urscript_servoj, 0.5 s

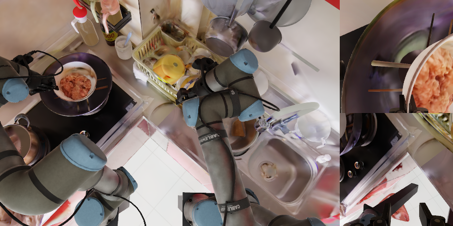R joints -74 -80 -99 -89 121 6, 413 -114 365, -9 49 -87, 15 -85 -50, 40. L joints -44 -100 -96 -83 72 22, 514 442 209, 13 -33 -94, 40 -84 35, 6. Camera 103 -34 1216, 30 -4 -95, 2 -100 4
servoj([-1.2958, -1.3983, -1.7329, -1.5492, 2.1037, 0.0987]) # right
rq_move(139) # right
servoj([-0.7763, -1.7525, -1.6777, -1.4466, 1.2588, 0.3824]) # left
rq_move(239) # left

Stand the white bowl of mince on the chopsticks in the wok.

servoj([-0.7732, -1.7547, -1.6884, -1.4330, 1.2524, 0.3869]) # left
rq_move(195) # left
